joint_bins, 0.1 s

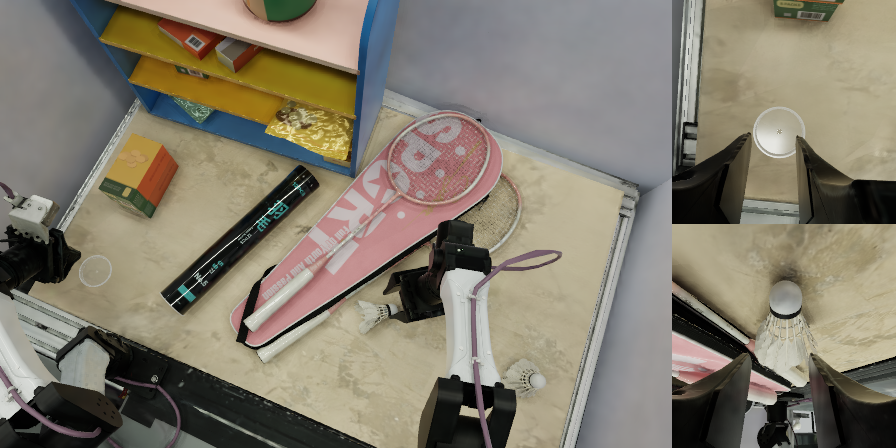R joints 13 114 87 -68 -12 66, 311 -158 70, -15 20 -97, -81 -59 1, 42. L joints 65 54 43 -53 38 50, 157 448 135, 70 6 -71, 10 -99 1, 32. Camera 135 -106 1047, 27 11 -95, 39 -92 0

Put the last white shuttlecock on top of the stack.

128 129 125 131 128 127 124 128 128 128 128 128 128 95
